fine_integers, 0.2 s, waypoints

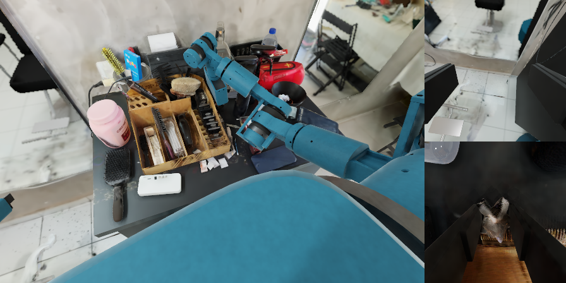R 603 -398 31, 3 -21 -98, -98 18 -7, 28. L 544 420 43, 77 -1 -64, -1 -100 1, 72. Base. Head -30 54. Camera 53 -31 649, 50 -31 -81, -50 -87 2
60323,-39782,3149,19231,-23322,2760,2763,54376,42016,4282,28378,-63,13235,7200,0,0,0,-5230,9400

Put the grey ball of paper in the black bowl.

58259,-38536,5764,19692,-23921,3418,2440,54376,42014,4249,28402,-45,13289,7200,0,0,0,-5213,9373
